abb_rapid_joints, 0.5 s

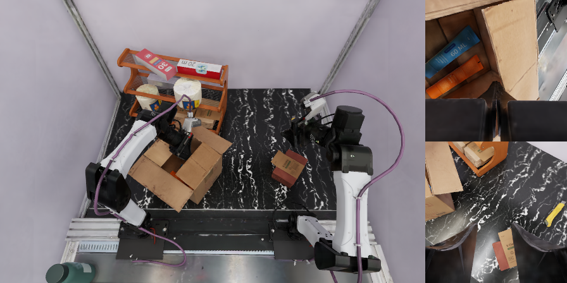R joints -6 59 82 -54 -37 -20, 263 -236 352, 74 53 -42, 58 -81 0, 44. L joints -20 92 83 -70 41 18, 234 111 191, -9 -67 -74, -64 -53 56, 0. Camera -159 2 975, 51 3 -86, 1 -100 -2
T_ROB_R: MoveAbsJ [-5.5,59.4,81.6,-54.3,-36.5,-19.8], vmax, fine, tool0;
T_ROB_R: g_MoveTo 44.3;
T_ROB_L: MoveAbsJ [-20.2,92.0,82.6,-69.9,41.3,17.6], vmax, fine, tool0;
T_ROB_L: g_MoveTo 0.0;

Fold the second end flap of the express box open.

T_ROB_R: g_MoveTo 43.7;
T_ROB_L: MoveAbsJ [-43.4,89.7,101.5,-78.0,14.7,-8.9], vmax, fine, tool0;
